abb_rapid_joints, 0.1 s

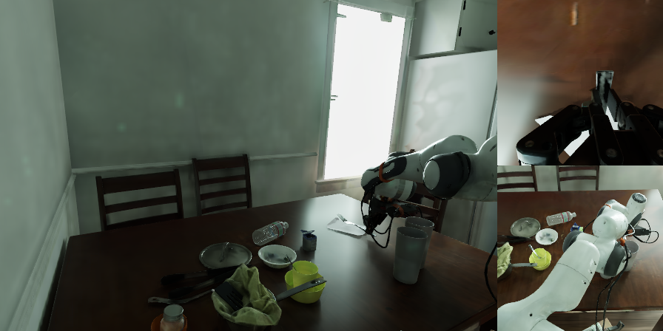R joints -57 75 3 -46 10 134 -39, 492 -682 34, 24 -10 -97, 38 92 0, 16. Camera 202 573 563, 59 -78 -21, -79 -61 3
MoveAbsJ [-57.2,75.1,2.8,-46.2,9.6,133.7,-39.2], vmax, fine, tool0;
g_MoveTo 15.6;

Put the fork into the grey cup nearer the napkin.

MoveAbsJ [-55.6,62.5,-0.1,-57.1,6.6,129.5,-39.1], vmax, fine, tool0;
g_MoveTo 0.0;
